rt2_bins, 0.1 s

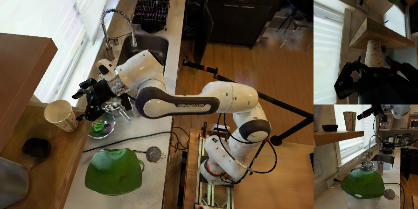R 644 51 602, 78 45 -44, -51 86 -3, 85. Camera 303 321 1197, 9 -49 -86, -98 -18 0

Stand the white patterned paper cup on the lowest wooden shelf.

0 124 126 131 128 128 128 0
